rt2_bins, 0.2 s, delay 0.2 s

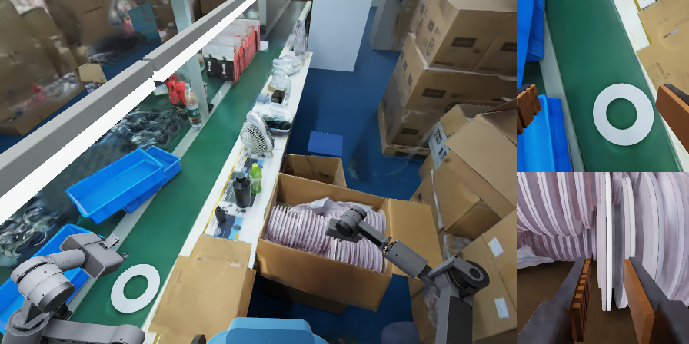R 503 -311 75, 18 -1 -98, -25 -97 -4, 19. L 305 494 349, 57 -1 -82, -49 -81 -34, 68. Camera -43 10 1081, 69 4 -72, 3 -100 -2

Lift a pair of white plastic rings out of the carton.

0 126 129 120 128 129 129 189 128 128 128 128 128 128 0
